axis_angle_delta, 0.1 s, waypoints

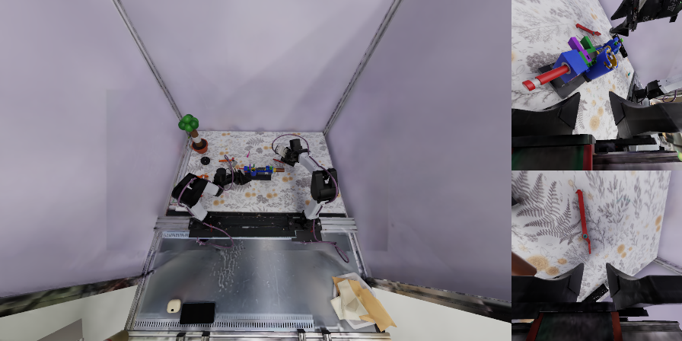R 422 -249 91, 50 15 -85, 82 -40 41, 50. L 281 55 75, 48 -84 -23, -52 -49 70, 60. Camera -175 -4 972, 50 0 -87, 1 -100 0

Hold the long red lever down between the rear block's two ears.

right position: 0.2 -0.1 -1.9; rotation: 0.11 0.70 0.71 2.2; gripper: 5.0
left position: 0.0 0.1 0.0; rotation: 0.42 -0.70 -0.57 0.1; gripper: 6.0
